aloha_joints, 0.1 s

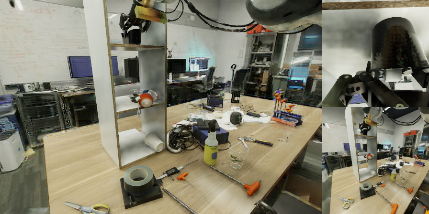R joints 3 28 4 -54 -4 127 7, 842 69 659, 69 3 -72, 0 100 3, 59. Camera 78 430 551, 78 -55 -29, -57 -82 -1
[0.046, 0.493, 0.064, -0.940, -0.061, 2.208, 0.116, 0.75]

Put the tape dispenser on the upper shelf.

[0.056, 0.519, 0.057, -0.900, -0.082, 2.171, 0.112, 1.00]
